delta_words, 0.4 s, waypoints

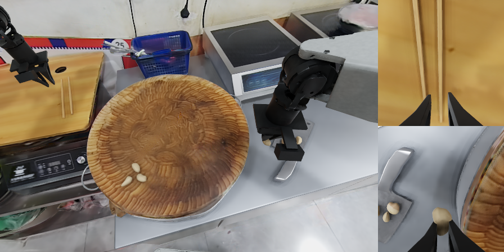R 181 397 240, 0 100 0, -100 0 9, 12. L -525 379 484, 0 100 0, -90 0 -43, 17. Camera 555, -5 81 58, 100 6 0

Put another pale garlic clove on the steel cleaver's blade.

R right 128 down 60 away 70 cw 10 close 12 L right 0 open 1
